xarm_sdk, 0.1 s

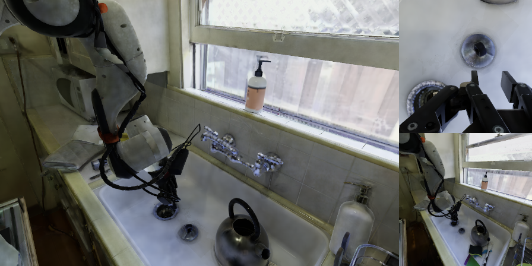R 501 -24 -28, 20 -29 -94, -76 -65 4, 34. Camera 174 -527 575, 59 67 -46, 76 -65 2
arm.set_servo_cartesian([500.7, -24.5, -27.7, 177.6, -20.3, -48.4])
arm.set_gripper_position(330)

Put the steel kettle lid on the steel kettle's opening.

arm.set_servo_cartesian([508.7, -34.0, -55.2, 179.9, -22.5, -38.3])
arm.set_gripper_position(326)
